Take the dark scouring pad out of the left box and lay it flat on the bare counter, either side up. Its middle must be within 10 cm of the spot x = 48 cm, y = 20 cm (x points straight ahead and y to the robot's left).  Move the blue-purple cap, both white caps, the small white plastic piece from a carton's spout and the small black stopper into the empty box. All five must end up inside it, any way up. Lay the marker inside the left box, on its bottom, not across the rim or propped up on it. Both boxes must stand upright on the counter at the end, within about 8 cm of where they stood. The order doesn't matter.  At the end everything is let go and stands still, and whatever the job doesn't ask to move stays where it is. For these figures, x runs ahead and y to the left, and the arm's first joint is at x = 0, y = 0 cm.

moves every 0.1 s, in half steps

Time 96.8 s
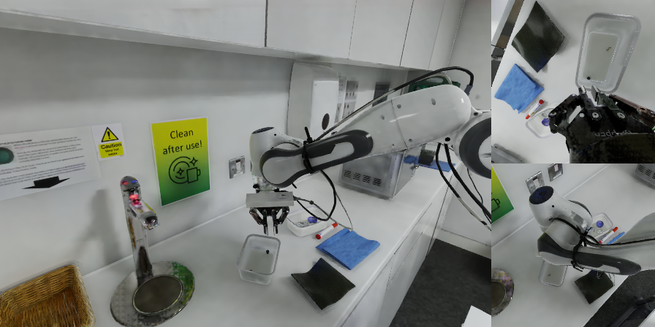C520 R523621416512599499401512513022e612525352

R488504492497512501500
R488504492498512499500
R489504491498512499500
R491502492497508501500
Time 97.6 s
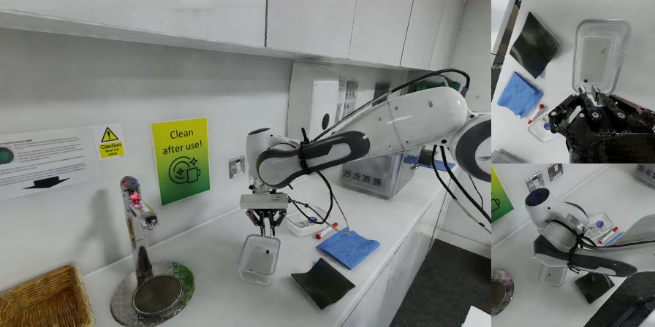C520 R521621415512599498403512519022e610526352

hold
hold
hold
hold
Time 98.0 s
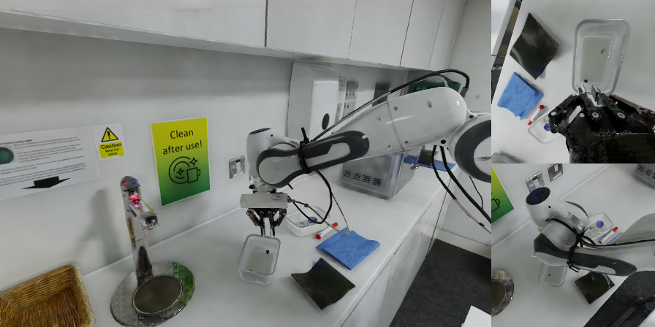C520 R521622415512599497403512520022e610526352

hold
hold
R499514494499500494500
R498526489499500487500
R497536491499500490500
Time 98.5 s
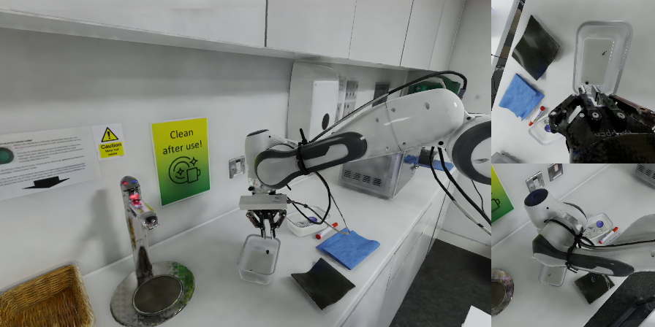C520 R521623413514599496403515519022e609528353

R495542497500502493500
R498544503
R501540510
R499538512
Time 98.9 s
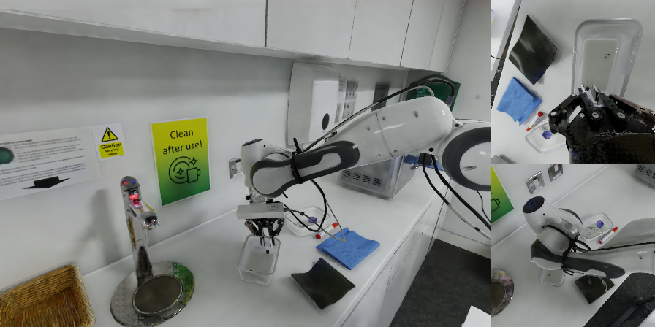C520 R521630412517598494404518519022e607530354

R497534512506500502500
R495528511506500502500
R496524509506500502500
R499522509506500502500
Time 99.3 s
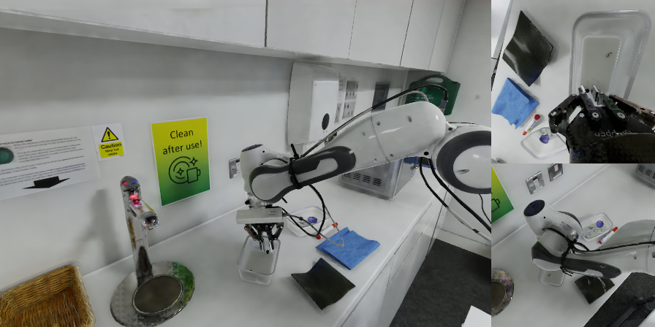C520 R521633412517598493404518519022e606532355

R499522509506500502500
R502520508507500500500
R502520508507500500500
R502520508507500500500
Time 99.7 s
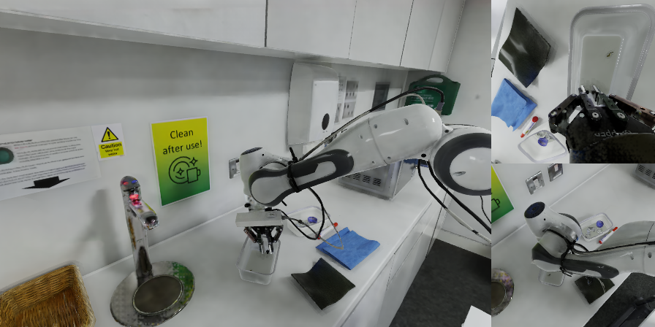C520 R520636412517598493404518519022e605533355

R502516508506500502500
R502510508506500502500
R502506508506500502500
R502504508506500502500
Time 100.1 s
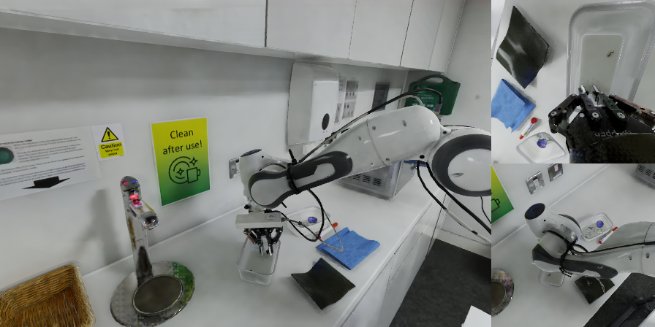C520 R520637412517598493404518520022e604533355

R502504508506500502500
R502504508506500502500
R506504506507500500478
R507504504506498499478
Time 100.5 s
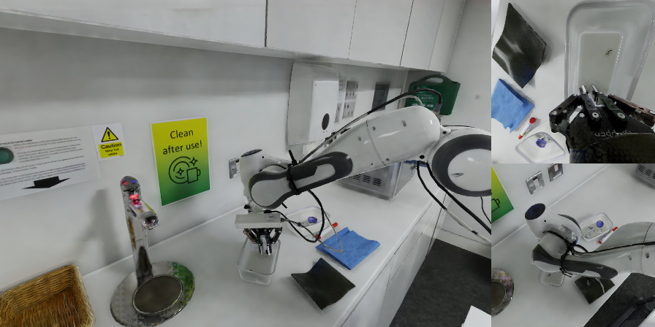C520 R520638413516599495404517520014e604533355

R509502501504498498481
R507498497503498499491
R505498496500500500492
R505498496500500500492
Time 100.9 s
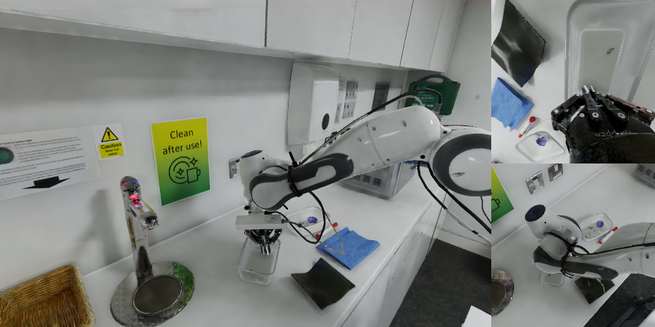C520 R520638414517599496403517520008e605533355

R505498496
R505498496
R502498497
hold
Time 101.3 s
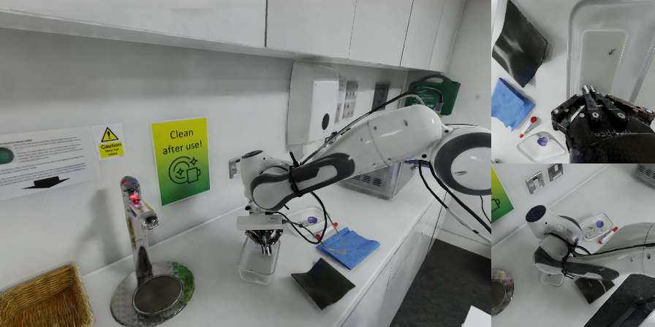C520 R521638413517598496404517520008e605533355

hold
hold
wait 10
R499462502
R499426502
